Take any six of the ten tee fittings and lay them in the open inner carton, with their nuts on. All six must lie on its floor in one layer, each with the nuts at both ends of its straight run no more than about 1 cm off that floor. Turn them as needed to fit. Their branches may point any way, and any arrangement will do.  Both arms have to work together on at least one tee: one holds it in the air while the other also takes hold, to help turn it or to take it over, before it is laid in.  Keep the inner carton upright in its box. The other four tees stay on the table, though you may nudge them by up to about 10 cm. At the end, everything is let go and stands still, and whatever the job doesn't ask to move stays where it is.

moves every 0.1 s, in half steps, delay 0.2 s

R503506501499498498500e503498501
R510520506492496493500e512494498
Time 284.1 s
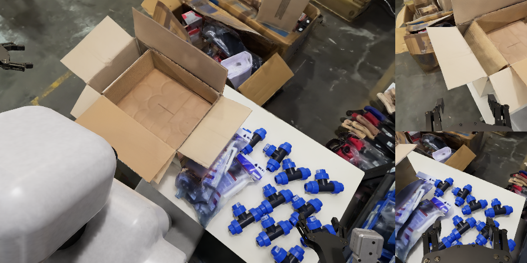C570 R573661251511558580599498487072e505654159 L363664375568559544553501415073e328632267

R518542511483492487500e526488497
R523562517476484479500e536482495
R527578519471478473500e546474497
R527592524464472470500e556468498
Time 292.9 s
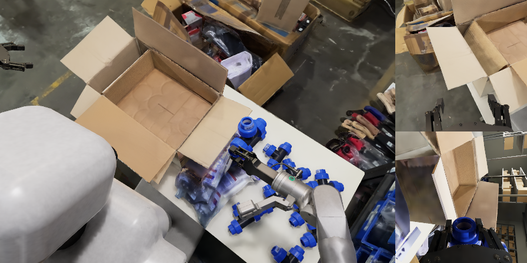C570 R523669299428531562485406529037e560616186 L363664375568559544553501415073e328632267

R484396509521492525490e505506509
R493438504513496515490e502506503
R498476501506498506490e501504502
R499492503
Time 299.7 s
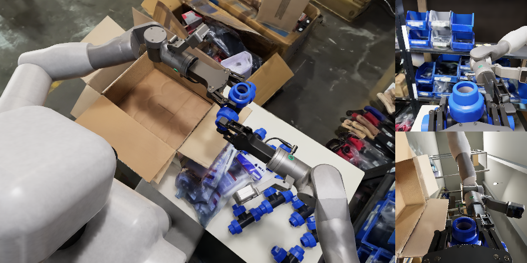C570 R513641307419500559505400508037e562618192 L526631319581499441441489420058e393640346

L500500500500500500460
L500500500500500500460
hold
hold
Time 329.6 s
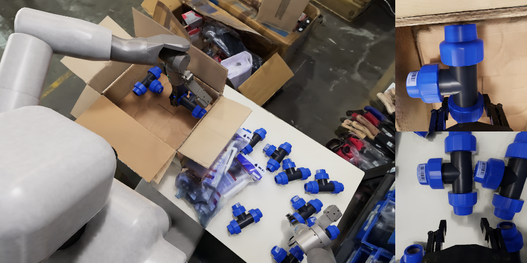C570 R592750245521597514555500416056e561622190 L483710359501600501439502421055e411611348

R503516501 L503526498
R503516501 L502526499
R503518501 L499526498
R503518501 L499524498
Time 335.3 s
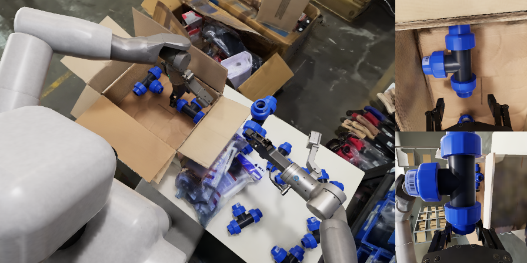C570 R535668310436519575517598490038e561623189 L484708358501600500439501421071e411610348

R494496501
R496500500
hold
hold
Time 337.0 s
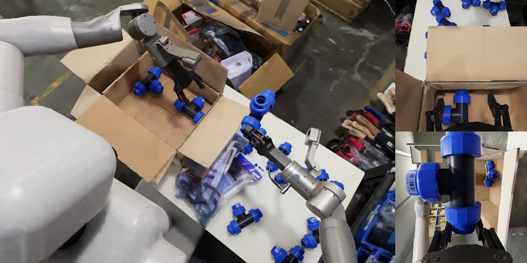C570 R533663310434512574511599494038e561623189 L499679347560568457445495416071e386617348

hold
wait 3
L514496492499502494500e505508501
L548486468491508480500e521528504
L588470441478512462500e541556504
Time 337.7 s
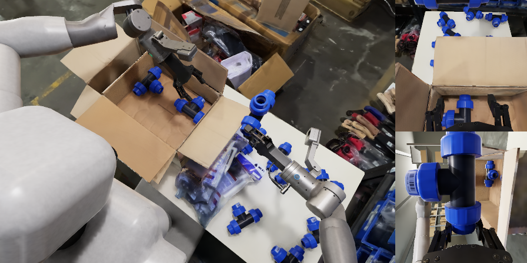C570 R533663310434512574511599494038e561623189 L500675347564563456446496416071e385620348

L611454425469512446500e556582501
L613440428463506438500e559602490
L598432446457500437500e557608479
L575434471457492441500e548604471
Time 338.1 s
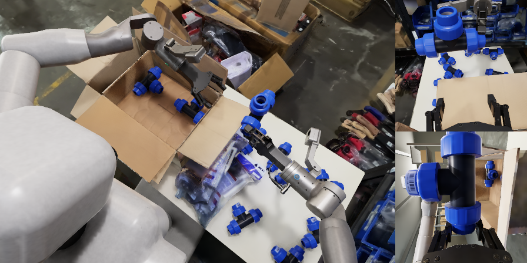C570 R533663310434512574511599494038e561623189 L518666336575533443439501421071e392630348

L552450494464488454500e535584469
L527472503477490472500e521554476
L510490506490494490500e507524489
L502498503
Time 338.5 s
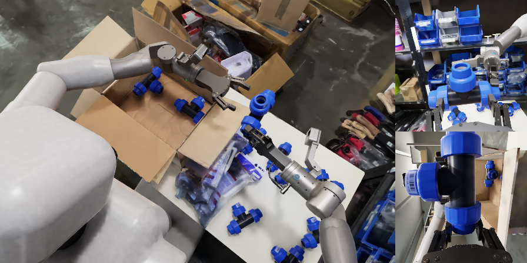C570 R533663310434512574511599494038e561623189 L532654330582488443443503418071e401648343

hold
hold
hold
R493502504 L505498493497500499500
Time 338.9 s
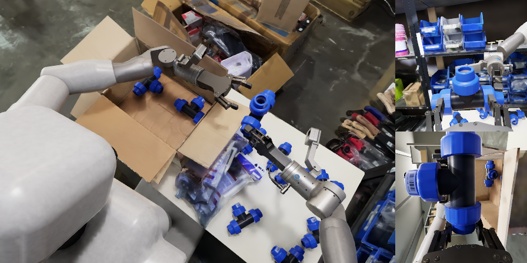C570 R533663310434512574511599494038e561623189 L533653331582484445445502417071e402651342

R486504508 L510496485496500498500
R481506511 L515494482496500498500
R481506511 L516494484496498498500
R481506511 L517494486
R483506510 L517496486
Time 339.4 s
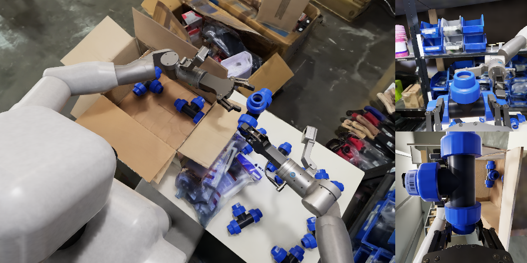C570 R530663312434512575511599494038e561624190 L535653328583482446446501416071e403652341

R490504506 L511498491
R496502500 L503500498500500500460
L500500500500500500460
L500500500500500500460
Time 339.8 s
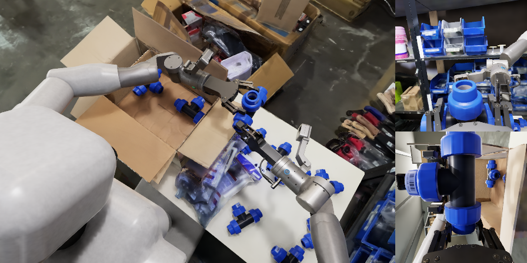C570 R528663313434512575511599495038e561626191 L538652326583481447446500416066e405652341

L500500500500500500460
L500500500500500500460
L500500500500500500460
R500502500499500498536
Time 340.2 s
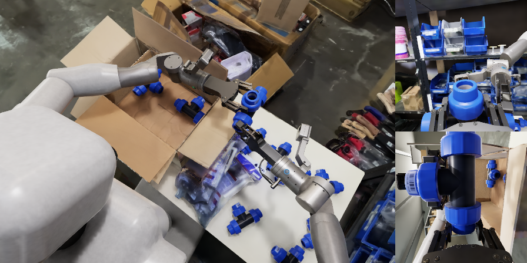C570 R527663313434512574511599495038e561626191 L538652326583481447446500416055e405652341

R500502500499500498536
R500502500500500500530
R500502500500500500512
hold
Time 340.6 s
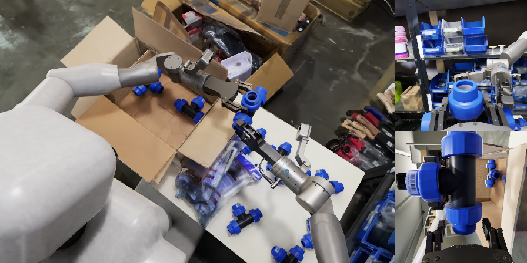C570 R527663313434512574512599494065e561626191 L538652326583481447446500416055e405652341

hold
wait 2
R504496495 L496494505
R510488490 L492488509
R513482486 L489484513
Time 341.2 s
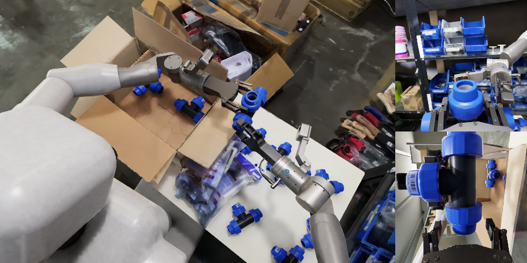C570 R528663313434512574512599494072e561625191 L538652326583481447446500416055e405652341

R512480489 L488484511
R510478490 L488486511
R510476490 L488484511
R511476487 L488484511
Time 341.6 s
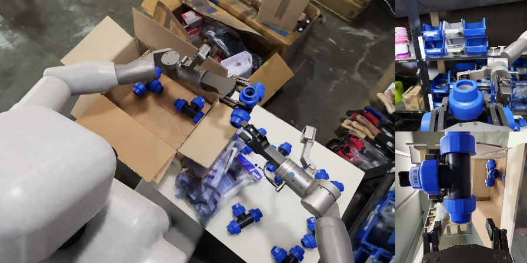C570 R530661311434512574512599494072e561622189 L535650329583481447446500416055e403651342

R511476487 L488484511
R506484494 L492490507
R502490499 L497494502
R500494500 L499498498
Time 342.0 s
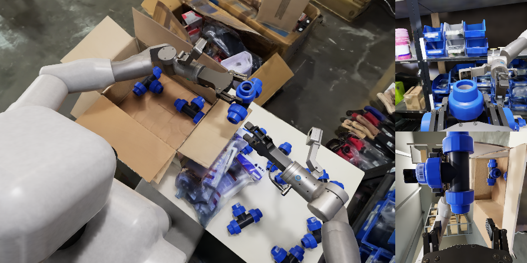C570 R532658309434512575512599494072e560619187 L533647331583481447446500416055e401650342

R498494501
R498494501
R500494500
R500496500
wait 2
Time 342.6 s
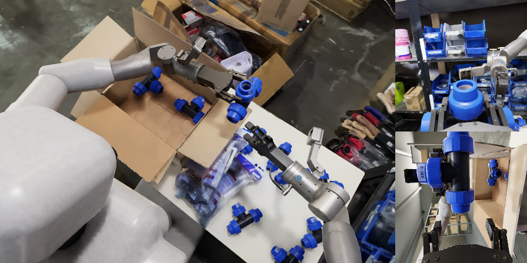C570 R532657308434512574512599494072e560619187 L533647331583481447446500416055e401649343

hold
L494506494508504502490e498490504
L475524480533510509490e484464516
L443552473561518518490e463428528
L409576485580524528490e445400529
L378596517591524534490e431386521
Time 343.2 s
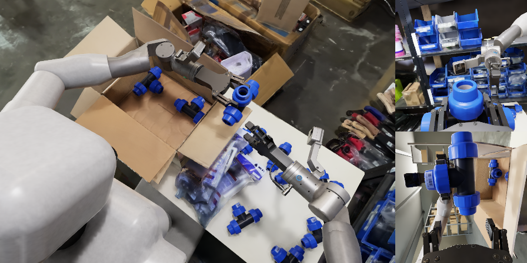C570 R532657309434512574512599494072e560619187 L529651328580494440441511420055e398644344

L352598552591522538490e419386507
L338588576582518538490e415396493
L349564582568512535490e421414483
L374544570550508527490e435438479
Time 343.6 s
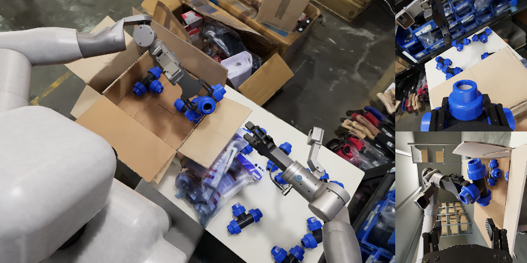C570 R532657309434512574512599494072e560619187 L503671333563552443423536448055e385624348

L423522542528504516490e461464483
L469508518511500507490e484486493
L493502504
hold
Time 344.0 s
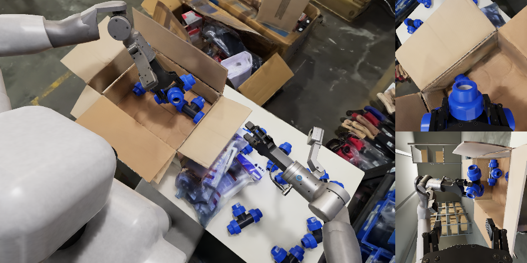C570 R532657309434512574512599494072e560619187 L481679345550577459414536464055e374612345

hold
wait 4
L486520499506502506490e500496500
L446566498519506526490e499484498
L395606502536510546490e500468496
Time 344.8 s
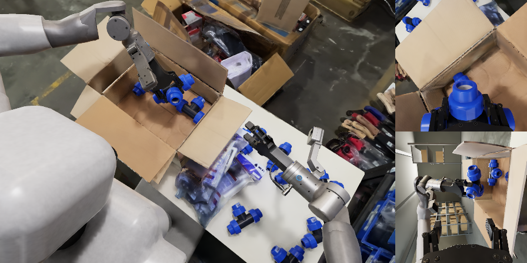C570 R532657309434512574512599494072e560619187 L480680346549578461414536464055e373611344

L362616512546516557490e499458494
L352596523550516555490e500456491
L370564523543514542490e497460490
L416532514527510526490e496472493
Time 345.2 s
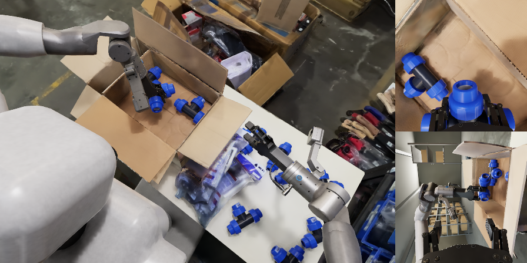C570 R532657309434512574512599494072e560619187 L454703350513598488403511480055e373605343

L467510503510506510490e500488496
L493502500
hold
hold
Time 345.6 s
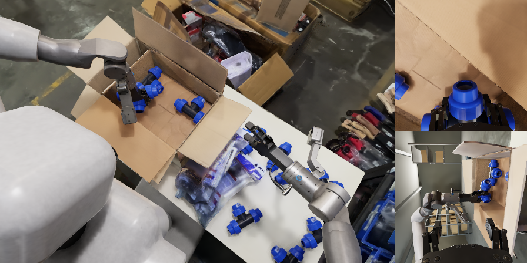C570 R532657309434512574512599494072e560619187 L444706352502600500401502485055e372601342

hold
R503508501499500498500e500500500
R513534502493504492500e501502502
R528574500482510485500e501502502
R544610496474514478500e501504502
R560636484468516472500e501506502
